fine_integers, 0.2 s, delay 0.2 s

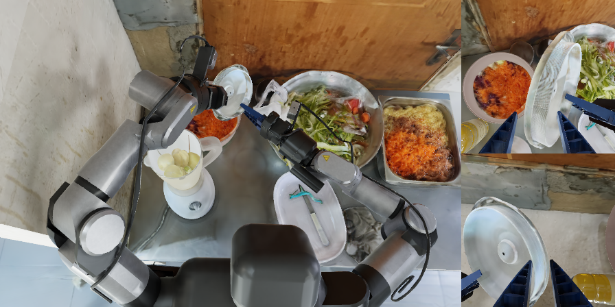R 514 16 355, 63 78 2, 10 -6 -99, 20. L 505 98 446, 54 -29 -79, -26 -95 17, 44. Camera 47 52 1261, 34 0 -94, 3 -100 1
51428,1633,35469,-15263,4403,-6252,1987,50549,9767,44565,27492,-2867,8683,4384

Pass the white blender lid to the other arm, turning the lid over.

51440,1618,35459,-15257,4393,-6265,0,51275,9530,43553,27518,-2861,8579,4352
